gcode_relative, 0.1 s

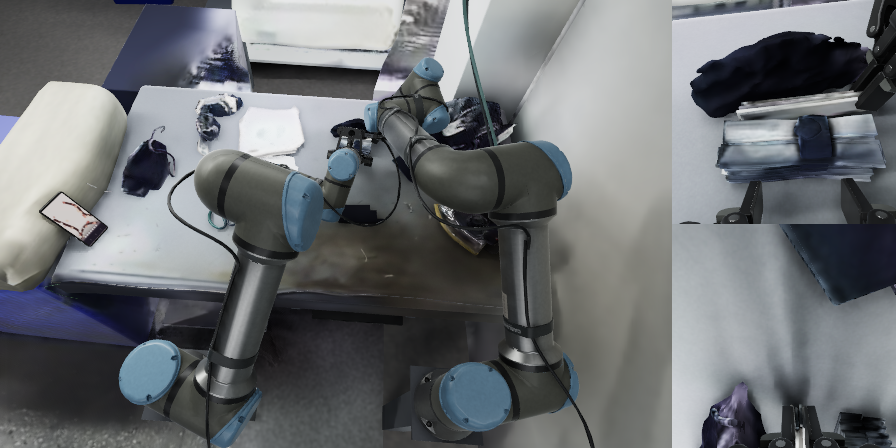R 792 -129 24, 1 36 -93, -100 3 1, 9. L 716 -55 20, 71 -10 -70, -14 -99 0, 54. Camera -90 -33 982, 49 1 -87, 7 -100 2

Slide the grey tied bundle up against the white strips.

T1 G91 G1 X1.0 Y0.1 Z-0.2 A0.0 B0.0 C0.0 S0.0
T2 G91 G1 X4.2 Y-0.3 Z0.0 A0.0 B0.0 C0.0 S55.0
